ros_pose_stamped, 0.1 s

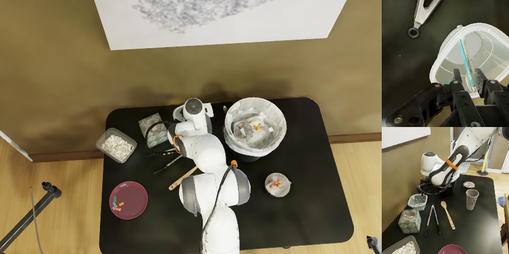R 758 90 163, 33 1 -95, 51 84 18, 23. Camera -23 97 1602, 46 0 -89, 0 -100 0
pose: {position: {x: 0.7581, y: 0.0904, z: 0.1626}, orientation: {x: 0.280, y: 0.946, z: 0.051, w: 0.157}}
gripper: {position: 0.0234}

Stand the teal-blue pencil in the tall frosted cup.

pose: {position: {x: 0.8061, y: 0.0911, z: 0.1520}, orientation: {x: 0.230, y: 0.957, z: 0.033, w: 0.175}}
gripper: {position: 0.0172}
